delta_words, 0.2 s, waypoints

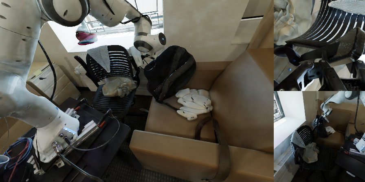R -117 465 817, -61 58 54, -27 -79 55, 37. Camera 533, -14 71 69, 98 19 0

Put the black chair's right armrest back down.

R left 17 down 20 near 50 tipaway 15 ccw 2 tipright 4 close 37
